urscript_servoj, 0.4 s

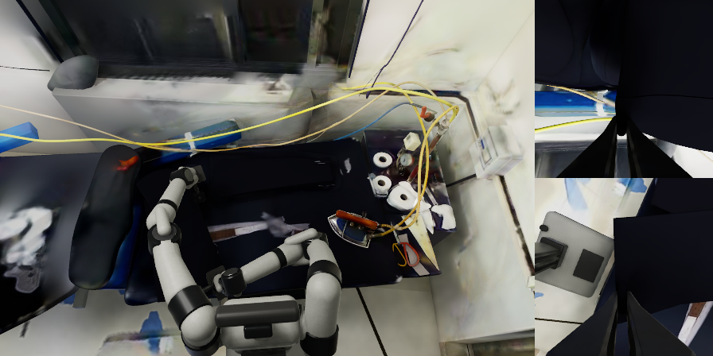R joints -45 3 -91 -131 3 89 -31, 161 163 185, 0 29 -96, 90 42 13, 9. L joints -77 24 -84 -43 -54 -29 -34, 620 277 218, 47 25 -85, -37 93 7, 9. Camera -97 -33 1386, 51 -1 -86, -7 -100 -2
servoj([-0.7903, 0.0563, -1.5842, -2.2839, 0.0446, 1.5497, -0.5475]) # right
rq_move(231) # right
servoj([-1.3395, 0.4228, -1.4629, -0.7575, -0.9359, -0.5122, -0.5936]) # left
rq_move(230) # left

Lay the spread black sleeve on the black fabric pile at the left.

servoj([-0.5274, -0.4080, -1.4974, -1.7415, 0.6664, 1.5598, 0.1420]) # right
rq_move(255) # right
servoj([-1.3309, 0.4405, -1.4805, -0.7111, -1.1745, -0.5429, -0.3024]) # left
rq_move(255) # left
